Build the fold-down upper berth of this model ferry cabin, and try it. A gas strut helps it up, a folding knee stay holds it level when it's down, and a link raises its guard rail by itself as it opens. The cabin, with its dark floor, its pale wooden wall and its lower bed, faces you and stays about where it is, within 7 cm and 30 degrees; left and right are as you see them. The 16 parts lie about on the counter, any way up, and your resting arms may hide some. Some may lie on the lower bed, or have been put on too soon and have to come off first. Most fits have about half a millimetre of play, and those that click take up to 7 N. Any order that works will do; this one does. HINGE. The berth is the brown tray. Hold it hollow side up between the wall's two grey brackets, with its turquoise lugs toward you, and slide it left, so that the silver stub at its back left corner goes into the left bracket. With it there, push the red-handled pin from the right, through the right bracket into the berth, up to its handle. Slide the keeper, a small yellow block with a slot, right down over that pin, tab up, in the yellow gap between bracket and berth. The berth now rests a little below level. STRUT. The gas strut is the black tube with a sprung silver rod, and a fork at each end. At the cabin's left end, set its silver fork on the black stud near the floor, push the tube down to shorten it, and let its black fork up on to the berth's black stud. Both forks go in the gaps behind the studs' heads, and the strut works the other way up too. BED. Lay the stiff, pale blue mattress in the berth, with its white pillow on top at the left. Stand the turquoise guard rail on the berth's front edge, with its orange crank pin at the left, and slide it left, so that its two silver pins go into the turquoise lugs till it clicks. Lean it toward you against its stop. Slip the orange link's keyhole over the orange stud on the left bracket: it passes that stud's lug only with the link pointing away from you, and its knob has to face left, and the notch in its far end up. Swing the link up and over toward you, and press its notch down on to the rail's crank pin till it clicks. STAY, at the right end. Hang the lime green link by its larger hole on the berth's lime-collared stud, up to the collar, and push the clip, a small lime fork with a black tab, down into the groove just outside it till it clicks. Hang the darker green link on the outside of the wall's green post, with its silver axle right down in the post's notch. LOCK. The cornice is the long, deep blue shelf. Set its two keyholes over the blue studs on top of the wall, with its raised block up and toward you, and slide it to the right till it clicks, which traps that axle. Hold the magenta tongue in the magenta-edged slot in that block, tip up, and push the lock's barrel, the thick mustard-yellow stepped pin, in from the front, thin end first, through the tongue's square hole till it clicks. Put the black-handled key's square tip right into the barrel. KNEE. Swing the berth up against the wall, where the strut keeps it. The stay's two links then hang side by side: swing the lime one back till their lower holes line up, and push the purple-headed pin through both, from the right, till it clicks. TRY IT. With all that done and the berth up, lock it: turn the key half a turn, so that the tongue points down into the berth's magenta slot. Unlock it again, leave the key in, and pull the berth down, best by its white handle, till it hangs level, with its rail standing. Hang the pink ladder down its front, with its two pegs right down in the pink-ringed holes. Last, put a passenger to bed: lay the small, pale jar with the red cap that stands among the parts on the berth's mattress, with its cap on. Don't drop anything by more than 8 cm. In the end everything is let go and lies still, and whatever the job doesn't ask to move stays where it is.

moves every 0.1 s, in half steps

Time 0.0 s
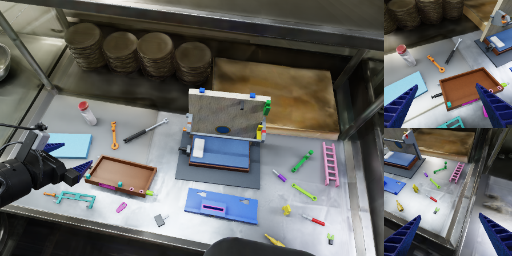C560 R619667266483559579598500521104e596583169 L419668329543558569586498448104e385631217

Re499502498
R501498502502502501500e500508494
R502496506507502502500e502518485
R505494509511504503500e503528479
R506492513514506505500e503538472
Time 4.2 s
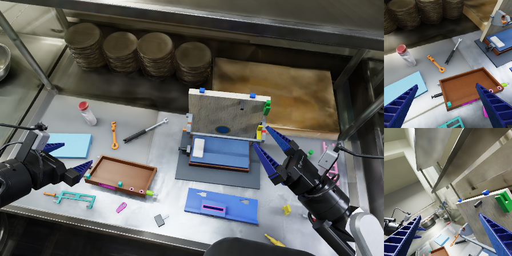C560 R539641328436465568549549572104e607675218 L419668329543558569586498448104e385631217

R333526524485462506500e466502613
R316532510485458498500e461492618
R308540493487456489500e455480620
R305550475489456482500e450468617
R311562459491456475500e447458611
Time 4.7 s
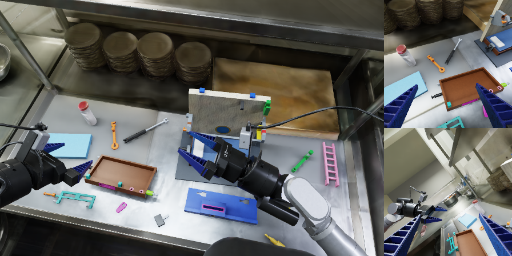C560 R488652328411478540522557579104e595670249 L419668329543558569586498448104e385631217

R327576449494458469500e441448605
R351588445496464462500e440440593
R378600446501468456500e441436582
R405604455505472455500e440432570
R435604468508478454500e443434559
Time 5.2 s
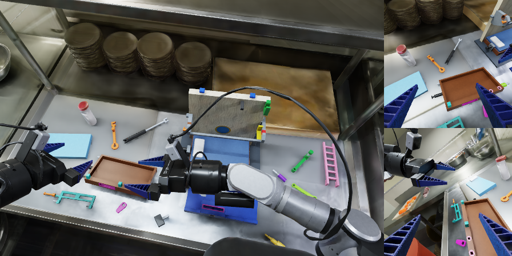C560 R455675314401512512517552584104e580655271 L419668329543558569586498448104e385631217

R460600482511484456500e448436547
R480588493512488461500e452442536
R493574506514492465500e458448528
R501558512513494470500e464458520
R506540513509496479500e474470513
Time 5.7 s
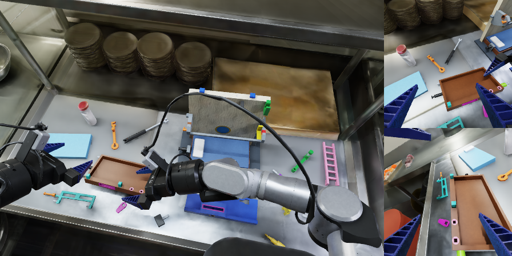C560 R451694314409540506523537590104e570642279 L419668329543558569586498448104e385631217

R505524509505498488500e485482506
R503510505e492492502
hold
hold
hold
hold
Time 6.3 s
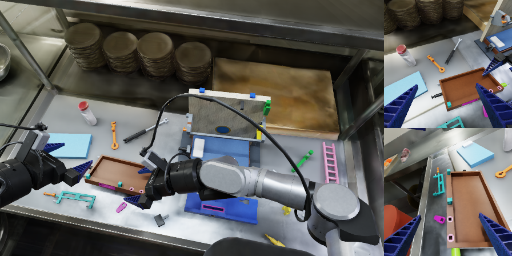C560 R452696314410544506523534591104e568640280 L419668329543558569586498448104e385631217

R496506501500500500460
R492510500500500500460
R491512496500500500460
R491510498500500500465
R494510500500500500477
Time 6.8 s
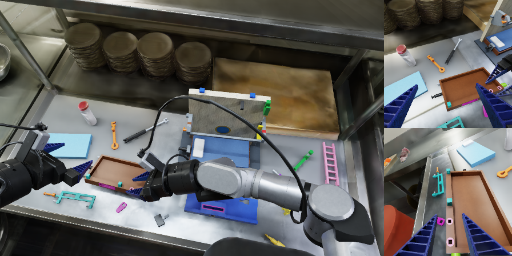C560 R450698314410544507523534591042e567641280 L419668329543558569586498448104e385631217

R494510500500500500491
R493508498
R495504497
R498506499
R498508499
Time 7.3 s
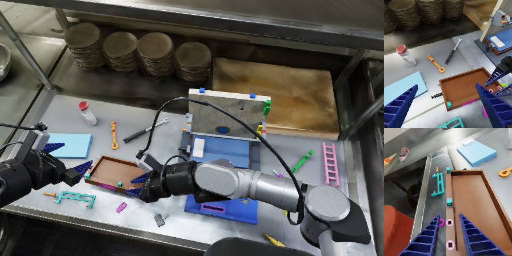C560 R449699314410544506523534591037e565643279 L419668329543558569586498448104e385631217

R496508499
R496506499
R498506499
R498506499
R498506499
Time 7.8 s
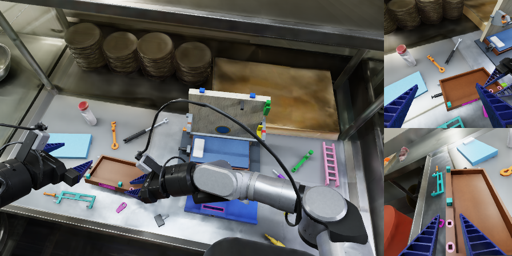C560 R448700314410544506523534591037e564644279 L419668329543558569586498448104e385631217

R498506499
R498506499
R498504499
R498504501
R498504501
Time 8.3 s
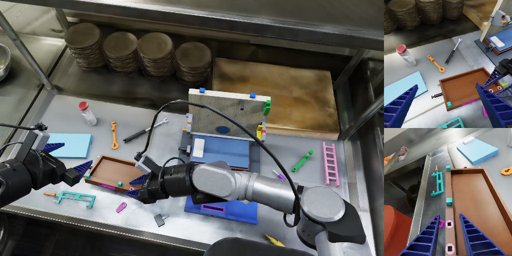C560 R447701314410544507523534591037e564644279 L419668329543558569586498448104e385631217

R498506499
R497506497
R498506499
R498504499
R498502499500500500463
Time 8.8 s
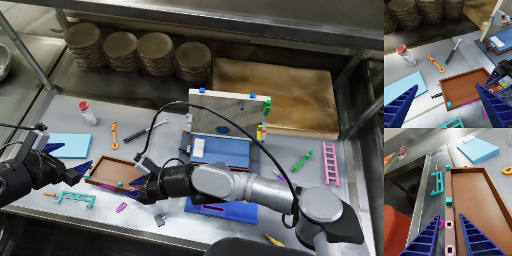C560 R447702313410544507523534591030e563645279 L419668329543558569586498448104e385631217

R499500498500500500463
R500500500500500500478
R499502498500500500487
R499500498500500500487
R500500500500500500487
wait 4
R506494500e508500500
R528478505501496504490e531498498
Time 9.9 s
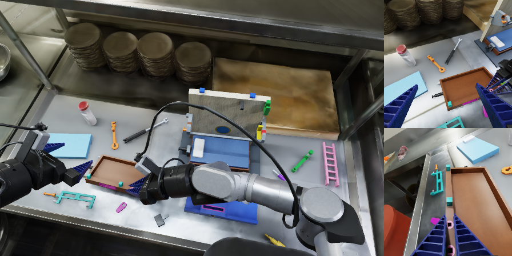C560 R448701313410544506522534591014e566645278 L419668329543558569586498448104e385631217

R556452508501494510490e562496494
R582426511502494514490e590494486
R604404503507492517490e609492475
R621392495513490517490e620486462
R632388481519486516490e621480449
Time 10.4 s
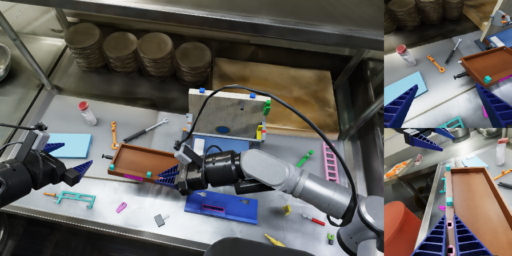C560 R475681314406533501511529595014e590642272 L419668329543558569586498448104e385631217

R633390464524484512490e614476438
R628400451527482507490e606470430
R613418441528482503490e589466431
R594436440525484500490e570468436
R569456447520486499490e551474449
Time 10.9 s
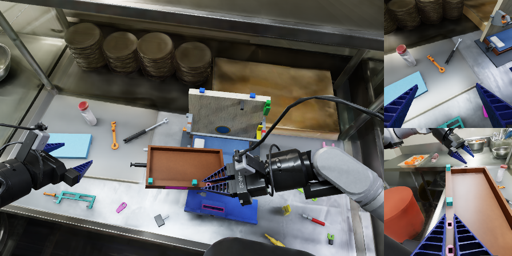C560 R504661301405531493495507600014e613635257 L419668329543558569586498448104e385631217

R536474465512492499490e527484470
R513488486e511494487
R501494496
hold
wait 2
R511504518501504498490e499500502
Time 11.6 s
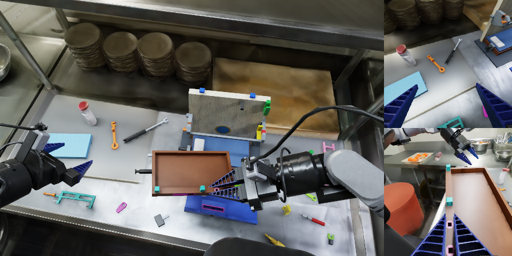C560 R508659299406532492493503600014e616633253 L419668329543558569586498448104e385631217

R541520561504512491490e497498505
R579538609504522484490e494494510
R602542628503526481490e493492512
R602538611501526481490e492492510
R573524572501518487490e496494507
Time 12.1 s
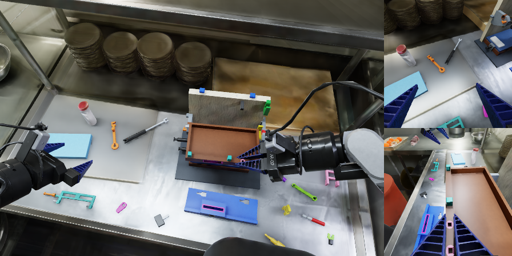C560 R528668322411545510511500599014e615632255 L419668329543558569586498448104e385631217

R531508529500508494490e497498503
R506500507
hold
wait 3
R498502501
R499504502
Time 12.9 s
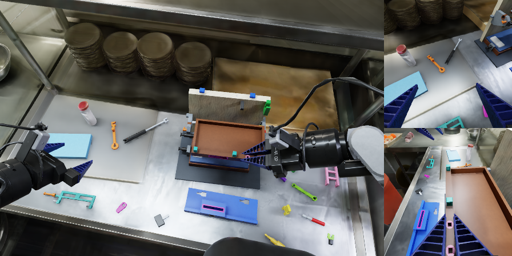C560 R531669325412547512513500599014e615632255 L419668329543558569586498448104e385631217

R499504502
R501502502
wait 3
R501506502
R501508502
R500506500
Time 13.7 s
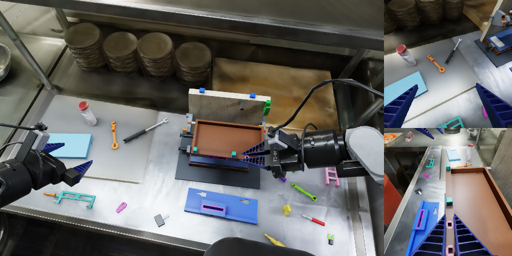C560 R530670325412547512513500599014e615632255 L419668329543558569586498448104e385631217

R501506502
R499508502
R499508502
R500506500
R501506502
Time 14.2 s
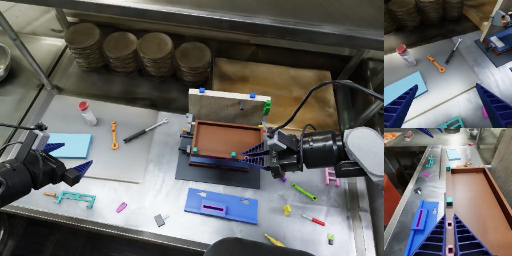C560 R530671325412547512513500599014e614633256 L419668329543558569586498448104e385631217

R501506502
R500506500
R500504500
R500504500
R500506500
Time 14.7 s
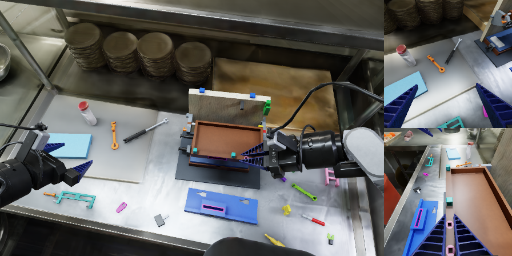C560 R531673326412547512513500599014e614634256 L419668329543558569586498448104e385631217

R500506500
R499504502
R499504502
R501504502
hold
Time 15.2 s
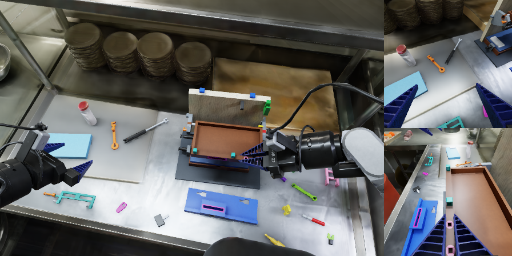C560 R531674326412547512513500599014e614634256 L419668329543558569586498448104e385631217

R500504500
R500506500
R500504500
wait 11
R498500501
R498498501
R500498500
hold
hold
hold
R499498498
hold
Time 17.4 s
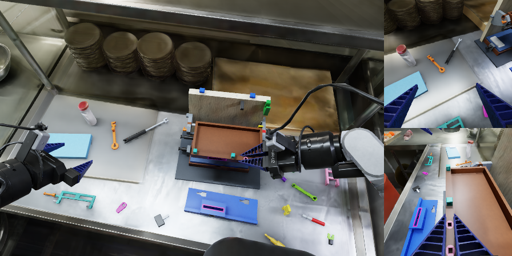C560 R531674326412547512513500599014e614635256 L419668329543558569586498448104e385631217

hold
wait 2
R496498501
R494498502
R496500499
R496502499
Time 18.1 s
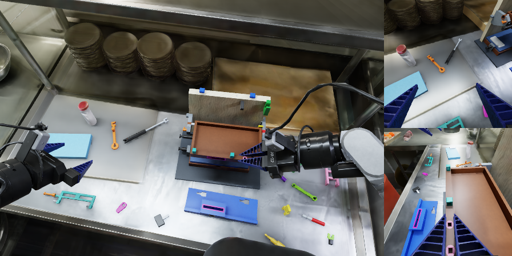C560 R530674326412547512514500599014e614634256 L419668329543558569586498448104e385631217

R496502499
R496502499
R494502500
R494502500
R494500500
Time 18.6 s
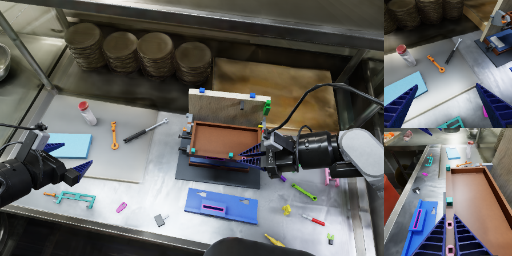C560 R529674326412547512514500599014e613635256 L419668329543558569586498448104e385631217

R494500500
R494500500
R494500502
R494500502
R494500502
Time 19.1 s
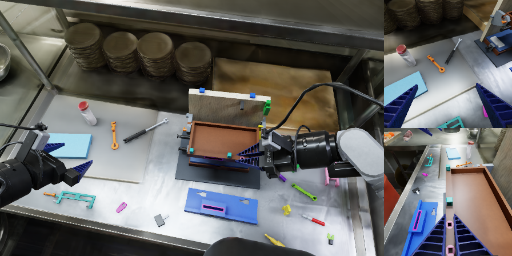C560 R528674326412547512513500599014e613635257 L419668329543558569586498448104e385631217

R496500501
R496500501
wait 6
R500502500502498501490
R500504500504498501490
R499504498
